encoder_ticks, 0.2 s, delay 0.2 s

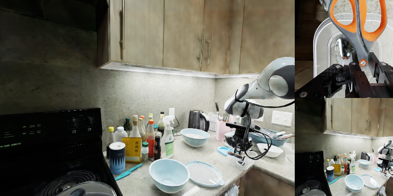R joints -20 50 -23 -81 33 110 31, 551 -358 61, -6 33 -94, 100 10 -3, 22. Camera 165 480 469, 88 -46 -9, -46 -89 2
1815,2613,1788,1122,2424,3294,2406,22

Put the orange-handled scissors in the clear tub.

1803,2622,1800,1131,2430,3310,2392,0
